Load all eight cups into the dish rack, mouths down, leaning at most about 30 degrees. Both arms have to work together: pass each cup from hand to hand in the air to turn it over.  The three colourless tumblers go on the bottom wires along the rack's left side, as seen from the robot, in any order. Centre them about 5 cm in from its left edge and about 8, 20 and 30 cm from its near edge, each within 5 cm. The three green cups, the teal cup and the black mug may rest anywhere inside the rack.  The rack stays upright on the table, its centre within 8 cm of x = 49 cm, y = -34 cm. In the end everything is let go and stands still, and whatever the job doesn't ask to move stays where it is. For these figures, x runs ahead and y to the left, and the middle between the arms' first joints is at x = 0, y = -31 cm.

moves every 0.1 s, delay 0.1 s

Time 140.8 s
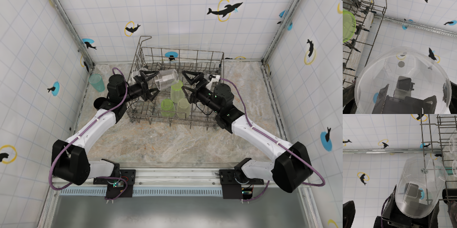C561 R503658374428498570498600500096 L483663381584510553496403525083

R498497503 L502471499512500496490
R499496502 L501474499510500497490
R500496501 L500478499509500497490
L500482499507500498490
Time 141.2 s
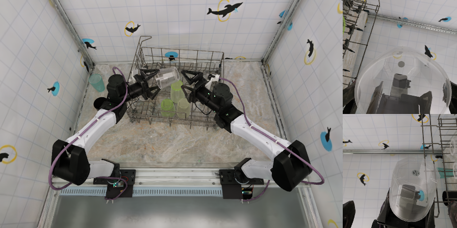C561 R503657375429497570498600502096 L484660381584506553494402520083

L500485499505500498490
L499489499503500499490
L499492499
L499494499
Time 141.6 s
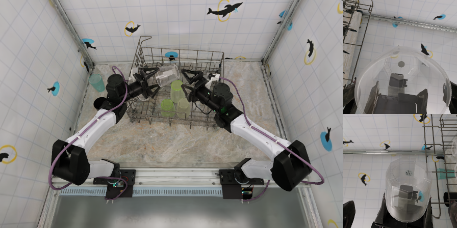C561 R503657375429497570498600503096 L484657381584502553493401516083

L499497499
L499498499
L499498499
L499499499
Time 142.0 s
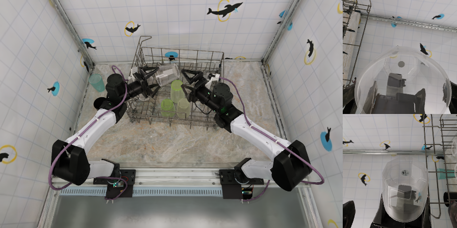C561 R503657375429497570498600503096 L484656381584501553492401515083

hold
hold
L500502500
L500502500
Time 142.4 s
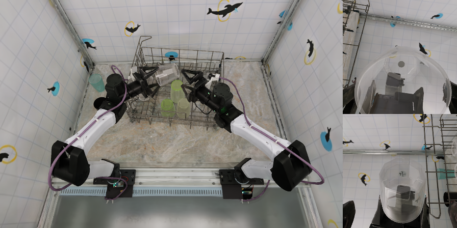C561 R503657375429497570498600503096 L484655381584501553492401514083

L500502500
hold
L500502500
R500502500500499500500 L504502497499501500490
R501502501 L508502494499502500490
R502503502 L517502488499505501490
R504502503 L524502483499508501490
R504502503 L526503480499509501490
R503501502 L526503479499509501490
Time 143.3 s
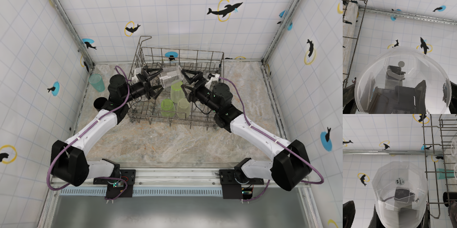C561 R503657375429497571498600502096 L489655377587501549493401514083

R503501502 L519503484499507501490
R503501502 L513503488499505501490
R503501501 L506504495
R503501501 L504503497
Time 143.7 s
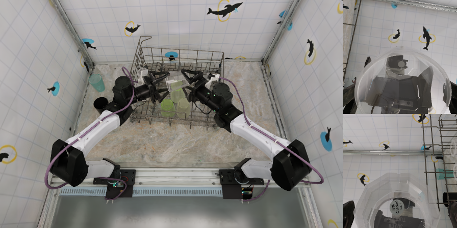C561 R503657376429497571498600502096 L495655372591501543494401515083

R502500501 L503503498
L503503498
R500502499 L503503498
R500503499 L503503498
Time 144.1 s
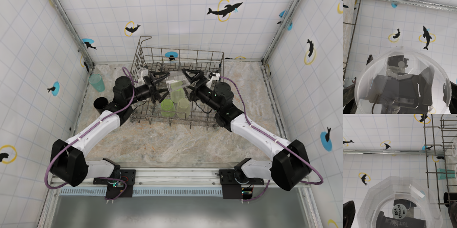C561 R504657376429496570498600503096 L495655372591501542494401515083

R500503500 L502503498
R500503500 L501503499
R501504500 L500503500
R501504500
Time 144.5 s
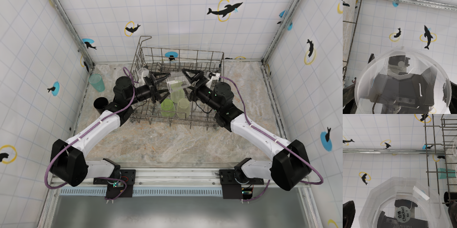C561 R503656376428496570497600503096 L495655371591502542494401516083

R501504500
R501503500
hold
hold
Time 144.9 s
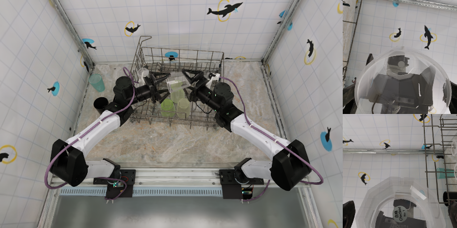C561 R503657376428497570498600503096 L495655371591502542494401516083

hold
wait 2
R500499500500501500460
R500499500500501500460
R500499500500501500460
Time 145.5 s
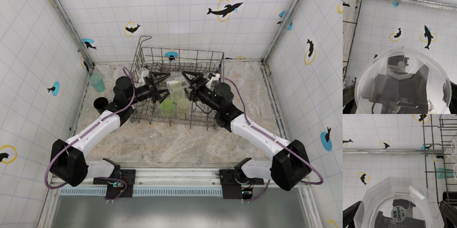C561 R503657376428497570498600503073 L495656371591502542495401515083

R500500500500500500460
R500500500500500500460
R500500500500500500460
L500500500500500500514
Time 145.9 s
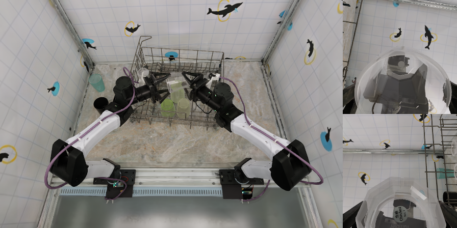C561 R503657376428496570498600503070 L495656371591502542495401516083

L500501500500500500514
L500500500500500500512
hold
hold
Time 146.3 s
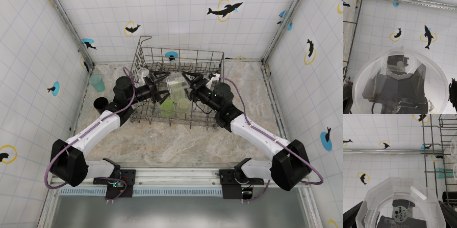C561 R503658376428497570498600502070 L495656371591502542495401515095

hold
L495507496498501501500
L491513492497502502500
R499497500 L481510486497504502500
R498495500502499500490 L471509481498506502500
R492490499508495497490 L464509483494503507500
R487486498514491494490 L463513483490500513500
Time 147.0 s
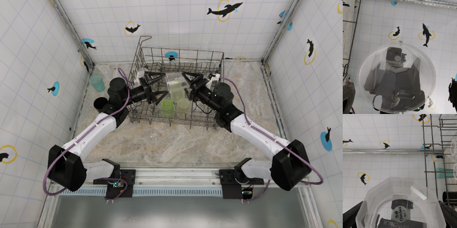C561 R503658376428497570498600503070 L489654369591500541495401513095

R475488495527482486490 L467519487487497517500
R465485491538474481490 L470519490486495519500
R458490491543468477490 L471525491484494521500
R456496490545465475490 L470531491482494523500
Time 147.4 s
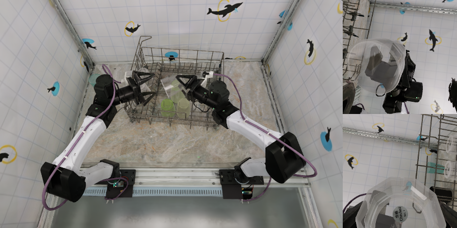C561 R498664377418501557513598518070 L478652367588513545506401516095

R457500490545464475490 L463533486480493528500
R458504491545465476490 L457532481479493533500
R459509492544465477490 L448533480480496536500
R461515493542465478490 L442539480480499539500
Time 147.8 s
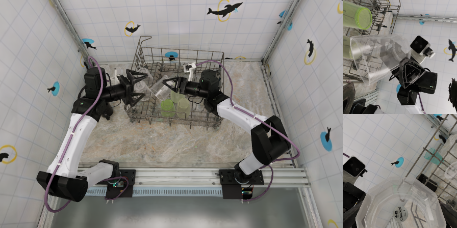C561 R486667379405507530523578558070 L468651365579535551527406523095

R463521493539466479490 L431550486481503540500
R465525492537468480490 L425554489483508540500
R468526491532472482490 L417561499485509540500
R469525489528475483490 L415564507486509541500
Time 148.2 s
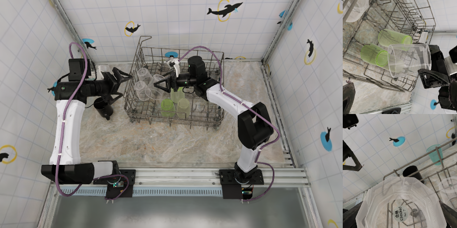C561 R476671385402520509517544588070 L445657369557564552558424530095

R470523488524479484490 L415573513485509542500
R472522489521482485490 L415579518485507543500
R473521487518484487490 L417579518485507543500
R474522488516486488490 L419577519486507543500
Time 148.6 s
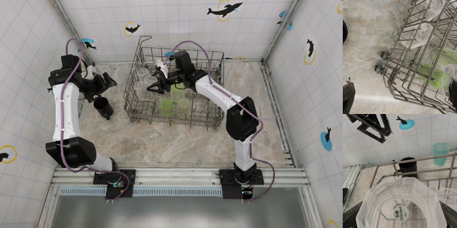C561 R466675386406533498504518598070 L419676377528585544584456532095

R473525488515487488490 L427573517486507540500
R473527488515487489490 L434569515486506536500
R473537491512490492490 L456554506487504524500
R474546493510492496490 L474542499488502513500
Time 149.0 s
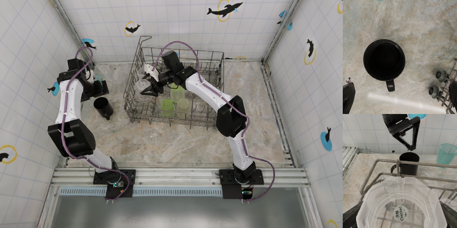C561 R457679385409542493493501600070 L399694385498593536596492527095

R478544496504495498490 L490526492490500503500
R480539498501497501490 L500520486490499498500
R483531499 L502519485490498496500
R484526498501498502490 L501519485490498497500
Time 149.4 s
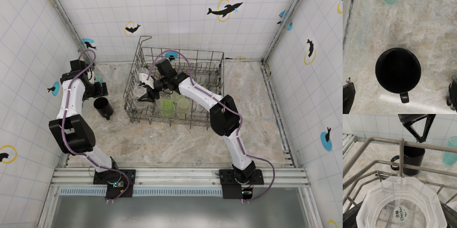C561 R452691384411545491489497599070 L396698386491594534597500525095

R487518496500497501490 L501519485490498497500
R489515493498497500490 L501519485490498497500
R492511492498497499490 L501519485490498497500
R493508493498498500490 L501519485490498497500
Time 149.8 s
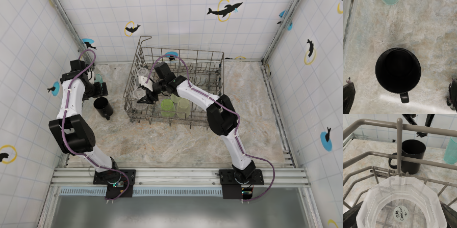C561 R450696385411545491488496599070 L396698386491594534597500525095

R493507493498498500490 L501518485490498497500
R493507493498498500490 L502515486491498497500
R494507492498498499490 L502510489494499498500
R494507492498498499490 L501504493497499499500
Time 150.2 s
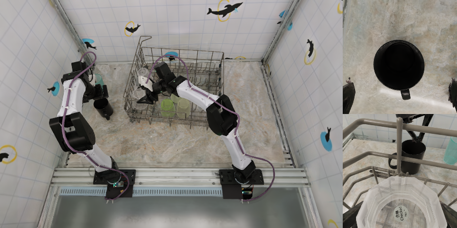C561 R450696385411544491488496599070 L396702384493596528597500526095

R495507493498498499490 L501501497
R496506496
R499503499 L500498501
L500498501
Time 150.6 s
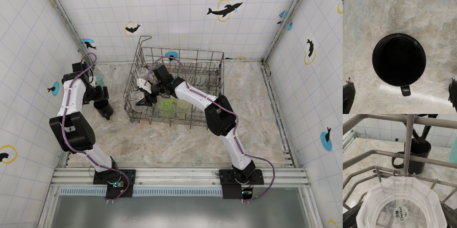C561 R448698383411545489486497599070 L396703382494597525596499526095

R501495500 L500498501
R501495500 L500498501
R501495500 L500498501
R501495500
R501495500
R500495500
R501496500
R501497500
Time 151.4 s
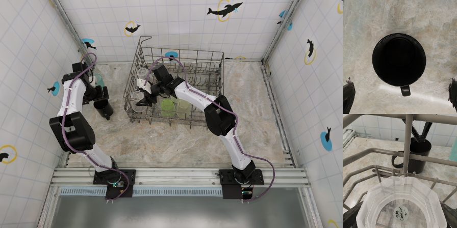C561 R448698383411545489486497599070 L396703382494597525596499527095

hold
hold
R500498499
R500498499
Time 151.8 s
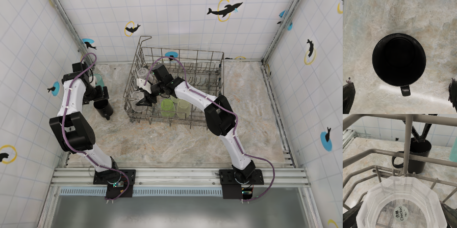C561 R448698383412545489486498599070 L396703382494597525596499527095

R500498499
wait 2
R496497502501500501490 L497500506
R493495505501501502490 L495502512502501500500
R493508505 L493513516
R494525504499501499490 L491523520
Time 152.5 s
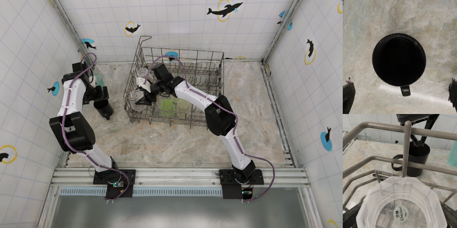C561 R448696384411544489486496599070 L396703383494597525596499527095

R495536503 L490531521
R495541502499500499490 L492534518503500501500
R496540501 L494533512
R496537500 L496528510502501500500
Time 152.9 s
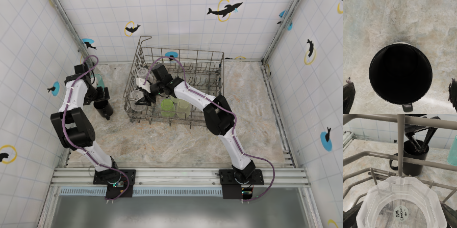C561 R447700384411544489487497599070 L395710385493596525596499527095

R496530500 L496524510
R496525500 L496523509
R497522499 L497520506
R497521498500499499490 L497516504499501499500
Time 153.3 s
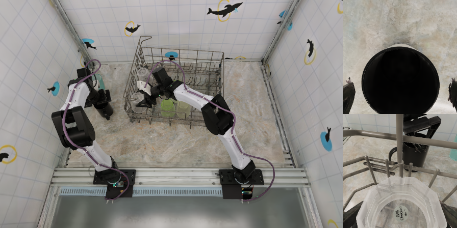C561 R447704385411544490487497599070 L394715386493596526596499527095

R497520498 L497512504
R497520498 L497511504
R497518498 L497509505
R497516498 L497509505
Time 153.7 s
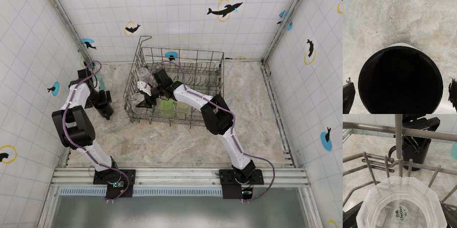C561 R447706385411544489487498599070 L394716386493596526596499527095

R497513498 L497509505
R498511497 L497509505
R498508497 L498507504
R499503497 L499503504
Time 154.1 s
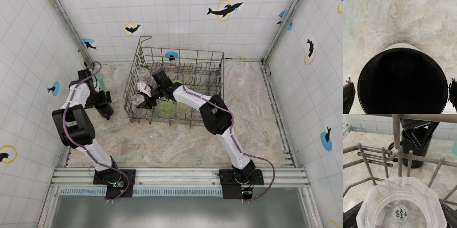C561 R447709385411545489487498599070 L394718386493597524596500528095

L500500503
hold
R500498500
hold
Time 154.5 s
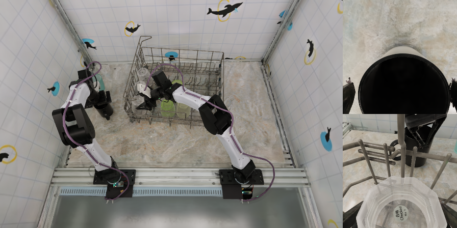C561 R446710384411545489486499599070 L393718387493596525596500527095

hold
hold
R500499500500500500514 L501501500500500500460
R500498500500501500513 L501501499500500500460
R500498500500501500511 L500501499500500500460
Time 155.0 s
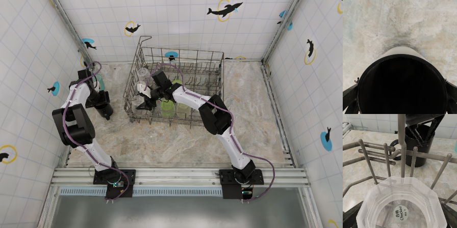C561 R446709384411545489486498599076 L393718387493596526596500527078

L500501499500500500460
R503501500 L500501499500500500460
R503501501
R509500499497500498500 L500494499
R515499497497500497500 L500488499
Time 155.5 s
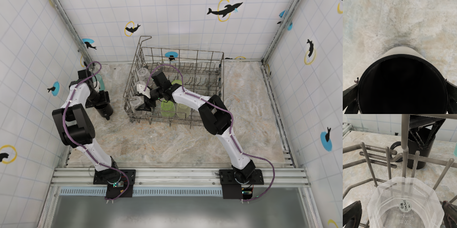C561 R446709384411544488486497599082 L393718387493596526596500527079

R523487498497499497500 L502478495499499499490
R527470498498498499500 L503469491497499498490
R536449501496500499500 L511446490500498491490
R543437502493502498500 L518425491503496484490
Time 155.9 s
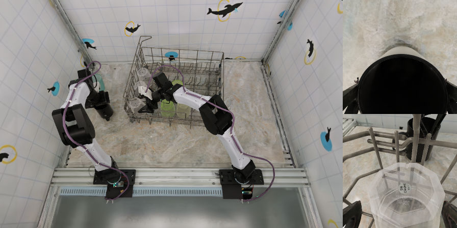C561 R449710382413547485484501599082 L394716385495597522596499527079

R544440498485507492500 L530405497512494472490
R541448494478510487500 L542392498519492462490
R536451484469515483500 L549387495522491456490
R534453477460520481500 L553381493524490455490
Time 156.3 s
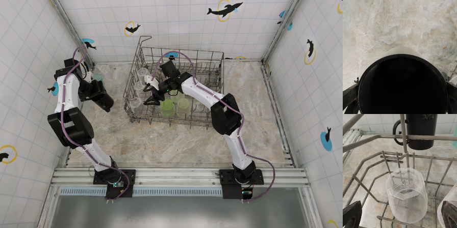C561 R460695383415550485490513599082 L399696388515594531592475531079

R527460477454527484515 L558379496525492455490
R520465480452533488515 L562380499526494455490
R514467484455536495508 L569394498523495454490
R510467488459537501500 L574406497520497453490
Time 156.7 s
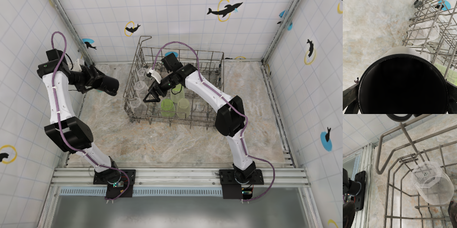C561 R466685375417553482514551585095 L411670390542575551571438532079

R509464489463537506500 L577420498520499458490
R508459490467537511500 L580429500521502463490
R517453488469535516500 L580436500521502467490
R525449489471535519500 L577438500522502468490
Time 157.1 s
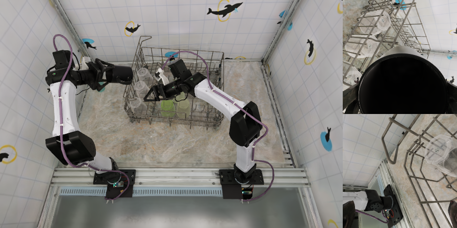C561 R471681365412546490536580548095 L431660390560552561543415530079

R541440488475531526500 L578443495521504468490
R552432487478529531500 L575441493523504468490
R565426504486528537500 L572439491524504469490
R573421524493529540500 L569437491525503468490
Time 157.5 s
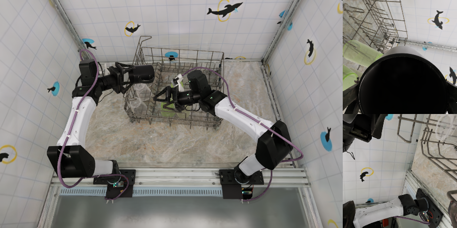C561 R483670354404528505528595513095 L457662388573533560519406529079

R564437551498529534500 L561440491523503471490
R552455564500527527500 L553444490521502474490
R533477553499519515500 L537448488518503482490
R522495540497514507500 L526456487514505488490
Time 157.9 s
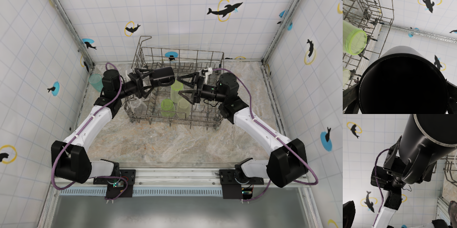C561 R501656366405500532502600504095 L478664384582517555502404527079

R513501524498509502500 L512458492513503492490
R509499517499508502500 L506459495513502493490
R508497515500507501500 L503460497514500493490
R507497514500507501500 L502460498514500494490
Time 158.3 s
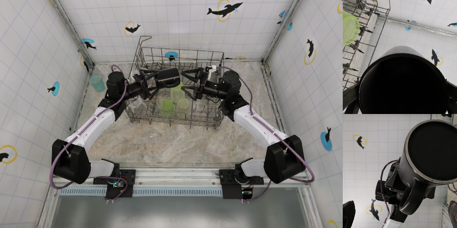C561 R503656370407499536499600501095 L482663382584514553499404527079

R507498514501507501500 L502459498514500494490
R507498514501507501500 L502459498514500494490
R507497513501506501500 L502460498514500494490
R505497510501504501500 L502462498513500494490
